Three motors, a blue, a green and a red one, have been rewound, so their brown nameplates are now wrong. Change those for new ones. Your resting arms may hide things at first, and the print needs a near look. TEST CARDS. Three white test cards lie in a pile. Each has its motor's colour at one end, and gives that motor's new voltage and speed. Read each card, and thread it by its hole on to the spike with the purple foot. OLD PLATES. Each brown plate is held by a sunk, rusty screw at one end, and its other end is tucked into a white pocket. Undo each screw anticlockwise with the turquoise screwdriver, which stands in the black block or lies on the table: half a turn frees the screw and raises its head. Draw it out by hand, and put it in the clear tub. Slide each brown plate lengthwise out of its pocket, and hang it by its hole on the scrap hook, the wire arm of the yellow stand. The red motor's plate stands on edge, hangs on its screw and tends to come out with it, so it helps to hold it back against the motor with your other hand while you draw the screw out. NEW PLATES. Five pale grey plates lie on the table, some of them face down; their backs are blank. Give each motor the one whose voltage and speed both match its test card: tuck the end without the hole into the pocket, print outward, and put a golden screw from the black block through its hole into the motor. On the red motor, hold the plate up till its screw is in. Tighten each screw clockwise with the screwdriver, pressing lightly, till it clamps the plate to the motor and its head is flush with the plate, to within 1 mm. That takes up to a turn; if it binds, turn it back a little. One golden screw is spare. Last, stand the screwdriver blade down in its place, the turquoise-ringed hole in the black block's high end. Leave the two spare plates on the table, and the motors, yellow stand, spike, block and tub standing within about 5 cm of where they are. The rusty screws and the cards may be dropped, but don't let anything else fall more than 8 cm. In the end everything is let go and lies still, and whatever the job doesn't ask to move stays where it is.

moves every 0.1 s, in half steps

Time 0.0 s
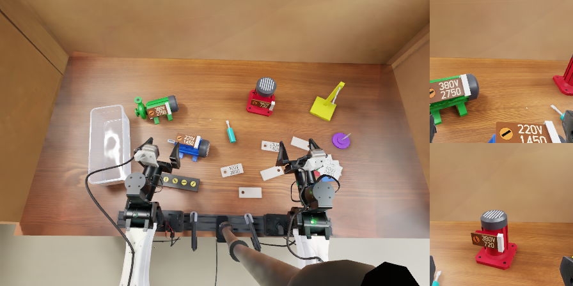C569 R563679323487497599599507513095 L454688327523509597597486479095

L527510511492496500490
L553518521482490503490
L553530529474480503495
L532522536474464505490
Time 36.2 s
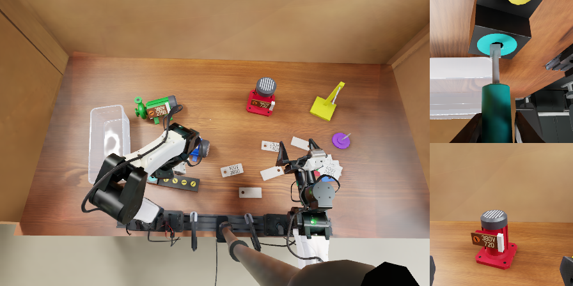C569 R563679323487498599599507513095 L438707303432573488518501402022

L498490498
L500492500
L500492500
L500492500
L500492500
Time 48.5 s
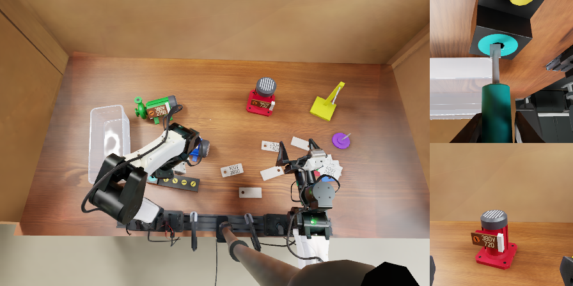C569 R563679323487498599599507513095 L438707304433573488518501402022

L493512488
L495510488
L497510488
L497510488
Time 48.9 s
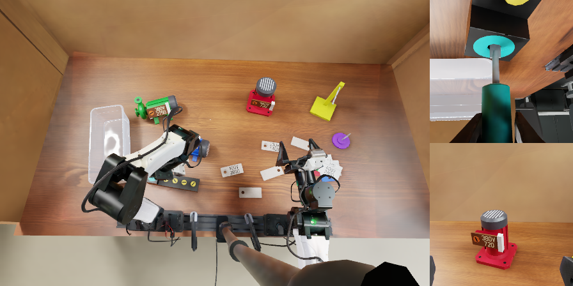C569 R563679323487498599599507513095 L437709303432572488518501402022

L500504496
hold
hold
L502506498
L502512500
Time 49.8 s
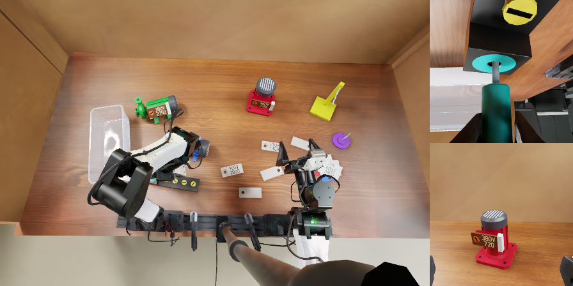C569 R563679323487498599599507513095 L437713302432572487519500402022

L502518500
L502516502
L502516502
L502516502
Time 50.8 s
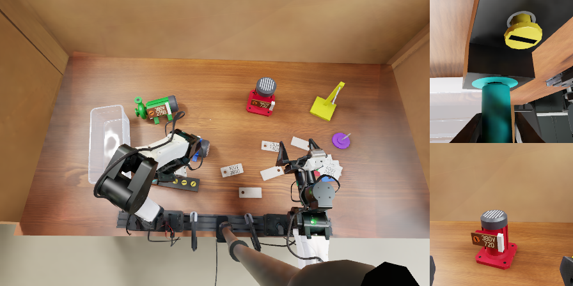C569 R563679323487498599599507513095 L437717302432572487519500402025

L502500502500502500531
L500500502500502500523
hold
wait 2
L516482505
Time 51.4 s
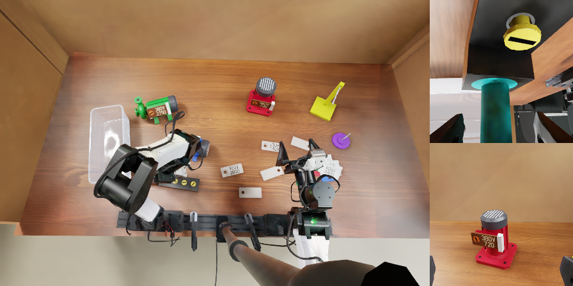C569 R563679323487498599599507513095 L438717302432572486519499402051

L534464508
L537438512506494494500
L535426516515482485500
L519422511523472477494
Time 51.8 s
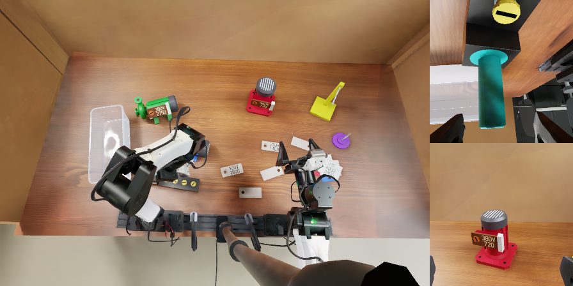C569 R563679323487498599599507513095 L441708302433572484520497402050

L510422510529466469494
L502440506526462467500
L498456504524462467500
L498472500522464467500
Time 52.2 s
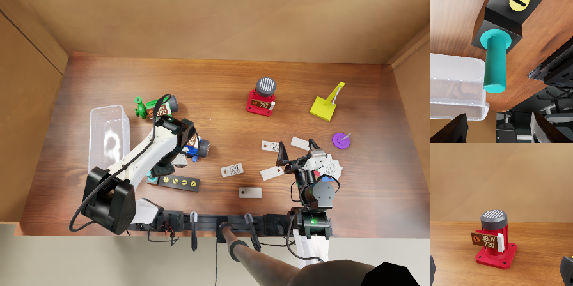C569 R563679323487498599599507513095 L441700303448584483537505407046

L498478500522464467500
L500484502522464467500
L500490506524464465500
L500492506524466465500
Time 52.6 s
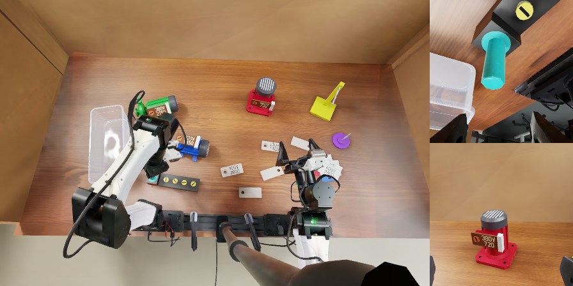C569 R563679323487498599599507513095 L439699302465592484556507418046

L500496502522468465500
L500502500520468465500
L500506498520468465500
L500508496520470467500
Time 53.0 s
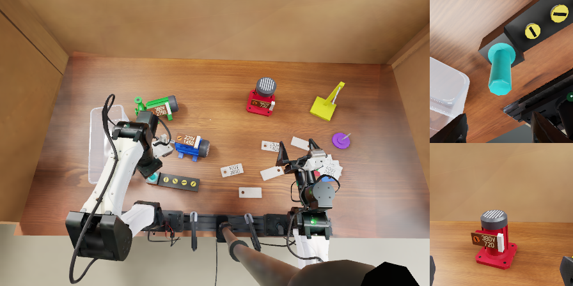C569 R563679323487498599599507513095 L438699303482598491572507431046

L502508496520470467500
L504514496515480473500
L506516498509488480500
L508516500505494486500
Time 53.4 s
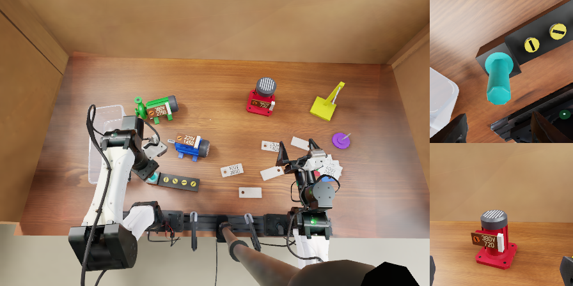C569 R563679323487498599599507513095 L437702302494600496580503440046

L506512500505494488500
L504512500508494490500
L502512500508494492500
L502508500506494494500
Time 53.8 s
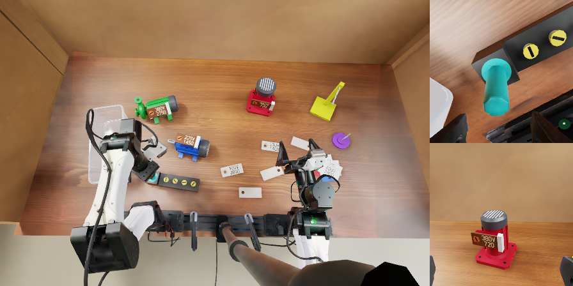C569 R563679323487498599599507513095 L437705302498600498582500442046

L502502502506496494500
L500498502504496496500
L500496502504498496500
L500496502
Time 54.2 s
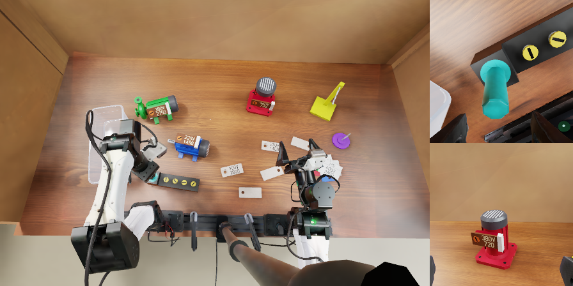C569 R563679323487498599599507513095 L437706302499600498582500443046

L500496502
L500496502
hold
hold
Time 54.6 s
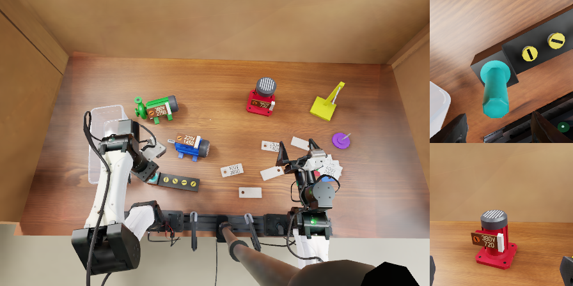C569 R563679323487498599599507513095 L437705302500600499582499443046

hold
hold
L500514502502498502500
L500526502
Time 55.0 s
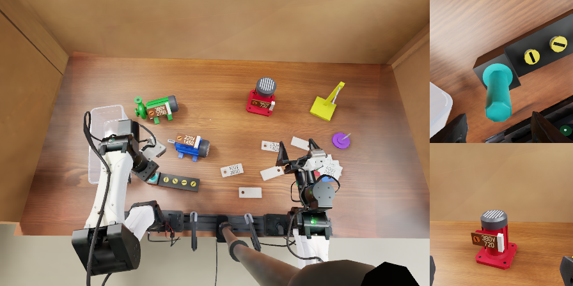C569 R563679323487498599599507513095 L437706303500600501582500443046

L502532498
L502530494
L500526496
L500524494
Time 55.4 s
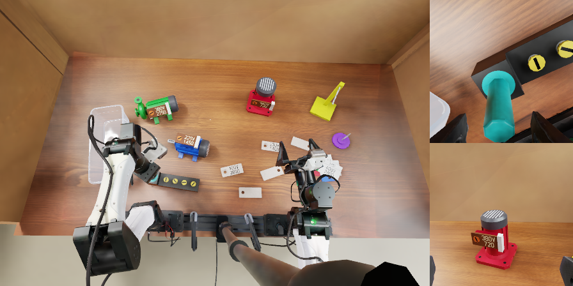C569 R563679323487498599599507513095 L437711303500600502582501443046

L500522496
L502522494
L500522494
L500518494
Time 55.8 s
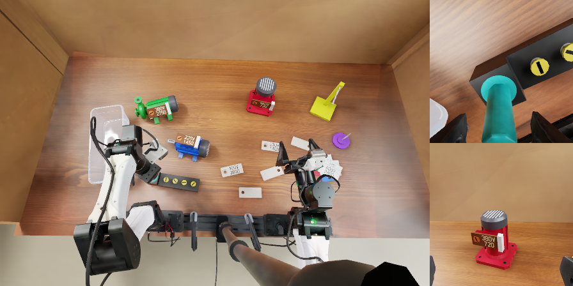C569 R563679323487498599599507513095 L437713303500600502582501443046

L500512494
L500508494
L500506496
L500506494
L500506496496498500460
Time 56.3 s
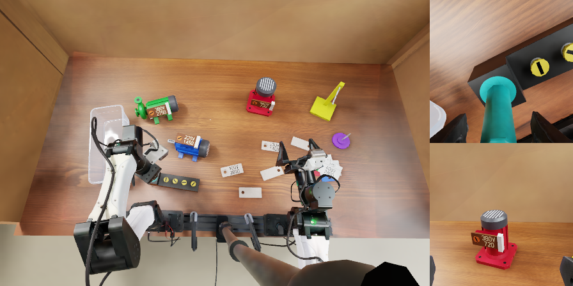C569 R563679323487498599599507513095 L438714303500600501582501443034

L500506496498498500460
L500504498498498500477
L500504498498498500479
L500504498498498500479
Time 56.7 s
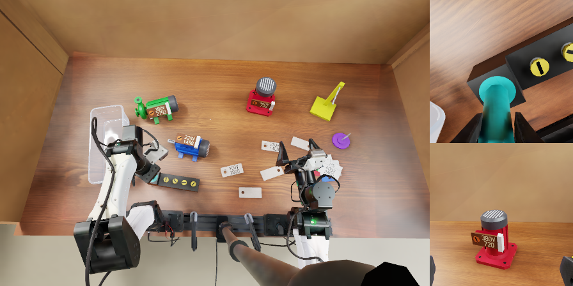C569 R563679323487498599599507513095 L438714303500600501583501444021

L500502498498498500479
L500504498
L500504498
L500502498
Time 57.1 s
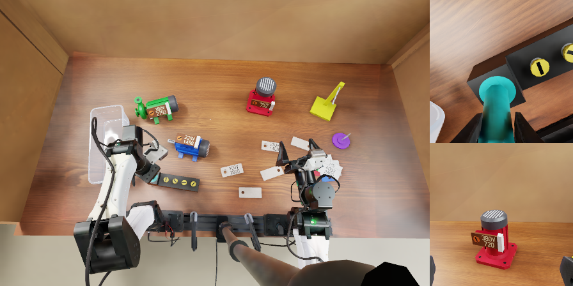C569 R563679323487498599599507513095 L437714303500600501583501444022

hold
L500502498
hold
L500504498
hold
L500502498
L500502498
L500502498
L500502498
hold
L500500502
L498498506
L498492506
L498486506
L498478506
L500470504
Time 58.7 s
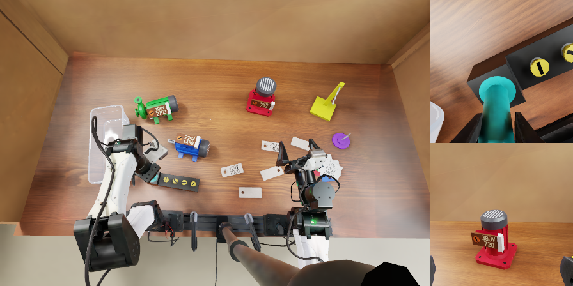C569 R563679323487498599599507513095 L437714303500600499583499444022

L498462506
L498456508
L498454510
L498452510
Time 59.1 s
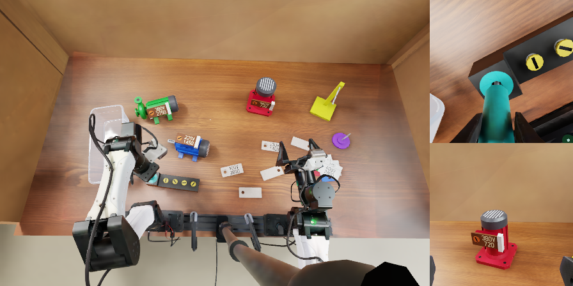C569 R563679323487498599599507513095 L438710302501600497583498445022

L498452510506502502490
L498450510506502502490
L500440508508504502490
L502430506508504502490
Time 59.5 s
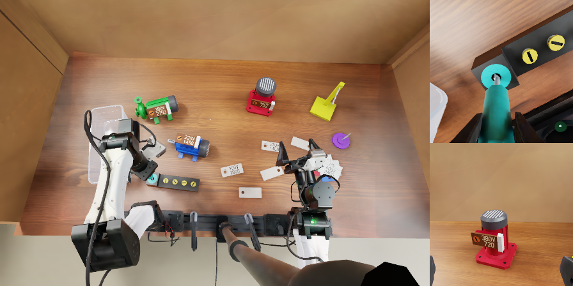C569 R563679323487498599599507513095 L438705302501600496583497445022

L511430519508520502490
L520436537510534502490
L526444549510546500490
L530450549508552500490
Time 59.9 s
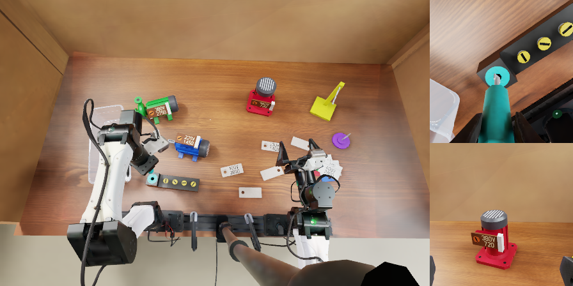C569 R563679323487498599599507513095 L441697306500600497575498434022

L530450549508554500490
L532450546508556500490
L532452546506556498490
L532454546506556498490
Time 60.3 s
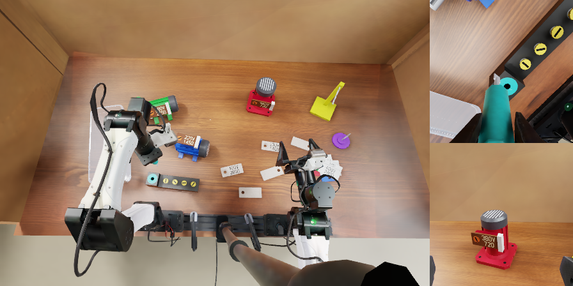C569 R563679323487498599599507513095 L445693313500600498555498417022

L534458548506556498490
L536460546508558498490
L536464544506558498490
L536464544506558496490
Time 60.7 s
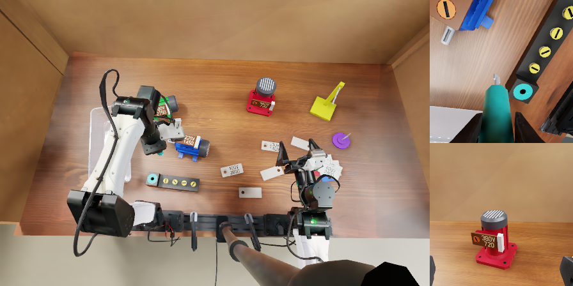C569 R563679323487498599599507513095 L450689320500600498532498405022

L536468544506558496490
L538470544506558496490
L540474542506558496490
L540476542506558496490
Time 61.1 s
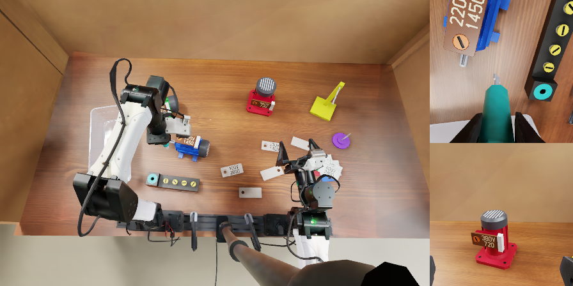C569 R563679323487498599599507513095 L455688327500600498507498400022

L540478542506560496490
L540478544506560496490
L529480529504544496490
L527480527504540496490
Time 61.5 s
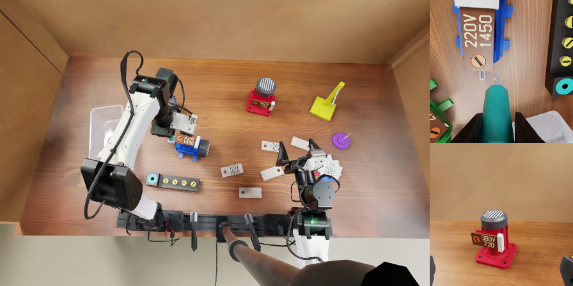C569 R563679323487498599599507513095 L459688333500600498483498401022

L527480525504538496490
L529482529504540494490
L525484519504532494490
L521488511504522496490
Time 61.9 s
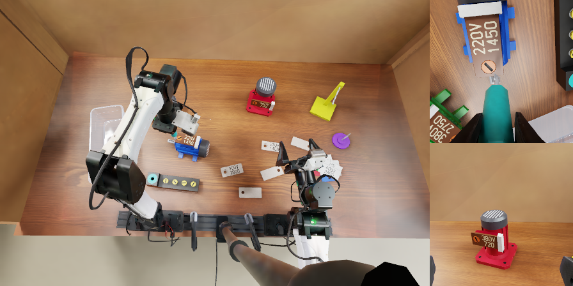C569 R563679323487498599599507513095 L461688336500600497470497405022

L518492509506516496490
L517496511506514496490
L514502509504512496490
L514506505502512496490
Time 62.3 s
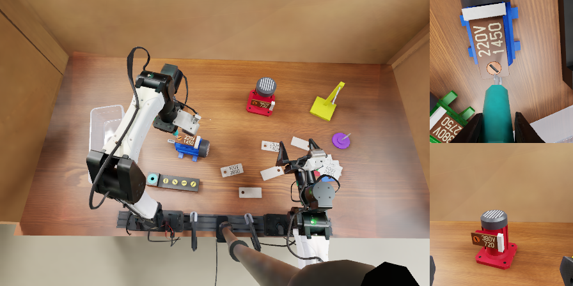C569 R563679323487498599599507513095 L462689337501600499467499406022

L514508501500510496490
L512504499500510496490
L512500497500508496490
L512498497500508496490
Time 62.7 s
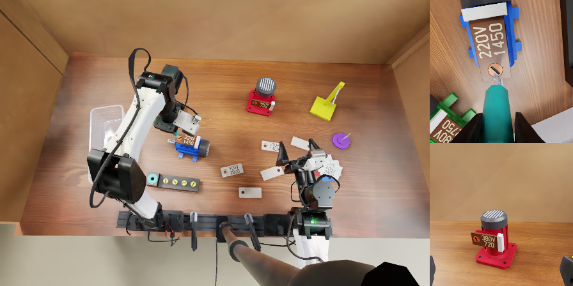C569 R563679323487498599599507513095 L462690338501600499466499406022

L512496497500508496490
L512496499500508496490
L510496500502506498490
L508496500
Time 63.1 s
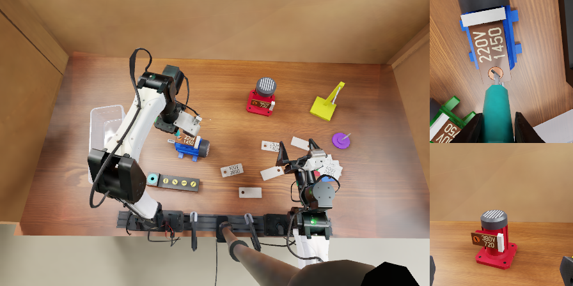C569 R563679323487498599599507513095 L463690337502600499463499407022

L504496500
L502496500
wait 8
L498500500
L498502500
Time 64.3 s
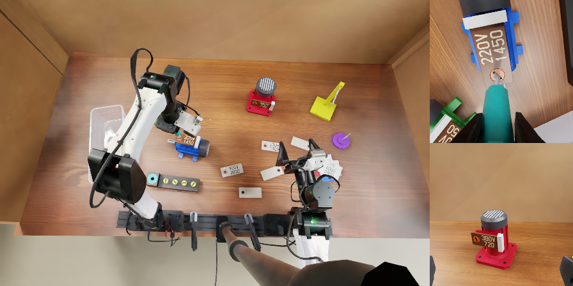C569 R563679323487498599599507513095 L464690338502600499462500407022

L496506498502498502490
L496508496500496504490
L496508496
L494508496500496506490
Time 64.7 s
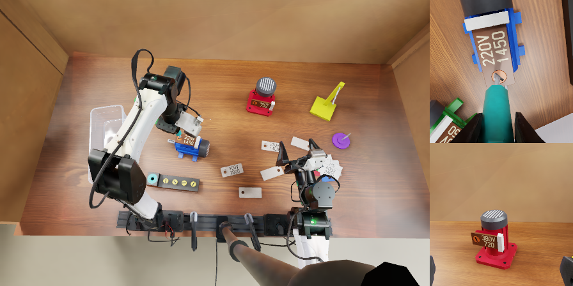C569 R563679323487498599599507513095 L464691338502600500462501407022

L492508496500496506490
L492506496500496506490
L492506496
L492506496
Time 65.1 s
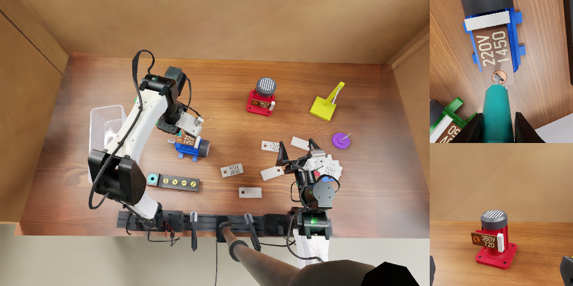C569 R563679323487498599599507513095 L464691338502600501463501407022

L492506496
L492506498
L492506498
L494506498
